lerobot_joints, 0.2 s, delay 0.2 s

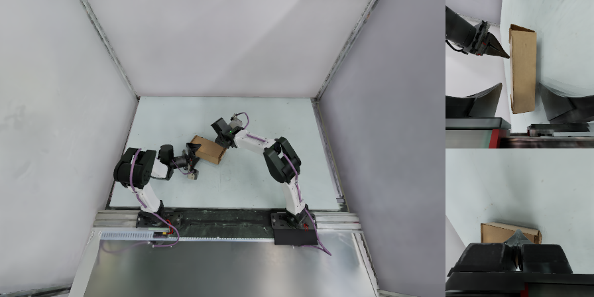R joints 43 121 90 -27 18 68, 392 32 67, 59 12 -80, -37 -84 -40, 0. L joints -8 102 21 49 54 100, 329 144 56, 39 -87 -31, -37 16 -91, 88. Camera -179 2 985, 50 2 -87, 1 -100 -1
{"right_j1.pos": 42.9, "right_j2.pos": 120.7, "right_j3.pos": 89.9, "right_j4.pos": -26.6, "right_j5.pos": 18.1, "right_j6.pos": 67.9, "right_grip.pos": 0, "left_j1.pos": -7.8, "left_j2.pos": 101.7, "left_j3.pos": 21.1, "left_j4.pos": 48.5, "left_j5.pos": 53.9, "left_j6.pos": 100.4, "left_grip.pos": 99}

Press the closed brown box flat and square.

{"right_j1.pos": 42.9, "right_j2.pos": 120.7, "right_j3.pos": 89.9, "right_j4.pos": -26.6, "right_j5.pos": 18.1, "right_j6.pos": 67.9, "right_grip.pos": 0, "left_j1.pos": -9.0, "left_j2.pos": 103.6, "left_j3.pos": 22.6, "left_j4.pos": 50.0, "left_j5.pos": 53.3, "left_j6.pos": 99.9, "left_grip.pos": 100}
